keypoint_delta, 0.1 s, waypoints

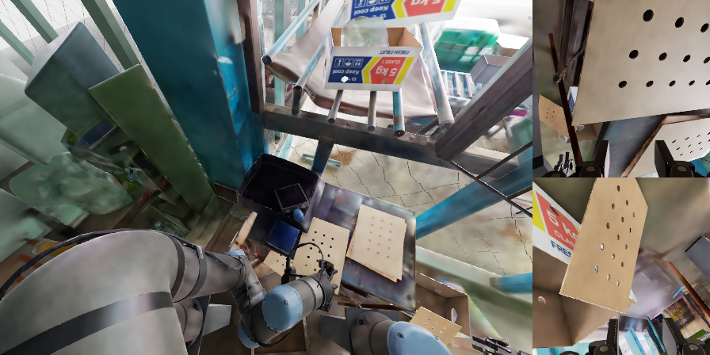R 875 1114 -136, -66 64 39, -73 -43 -54, 40. L 197 706 72, 60 76 27, 7 -38 92, 41. Camera 778, -3 83 56, 100 4 0

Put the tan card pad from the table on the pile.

R499500500504501502497498498 L477504466517474506496496535
